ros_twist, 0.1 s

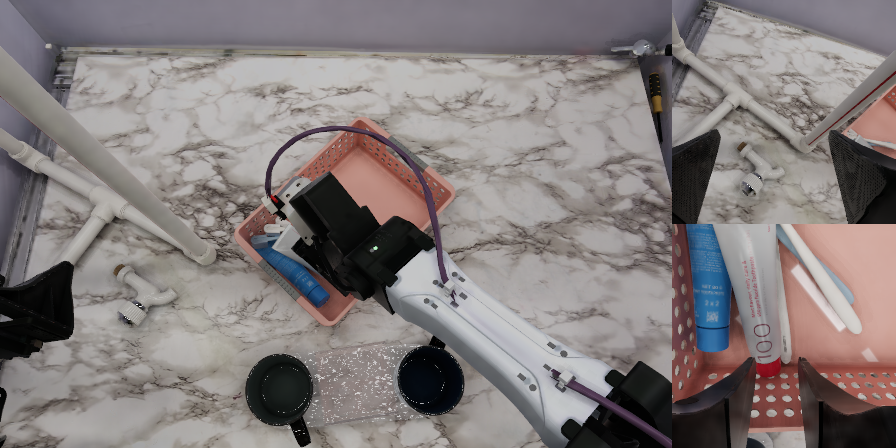R 335 -6 78, 33 28 -90, 78 -62 10, 33. L 255 335 272, 98 6 -20, 11 -96 27, 86. Camera 148 0 756, 34 1 -94, 2 -100 0

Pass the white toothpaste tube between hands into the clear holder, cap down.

right_twist: {linear: {x: 0.003, y: 0.009, z: -0.022}, angular: {x: -0.02, y: -0.01, z: 0.03}}
right_gripper: {position: 0.034}
left_twist: {linear: {x: 0.000, y: 0.000, z: 0.000}, angular: {x: 0.00, y: 0.00, z: 0.00}}
left_gripper: {position: 0.086}
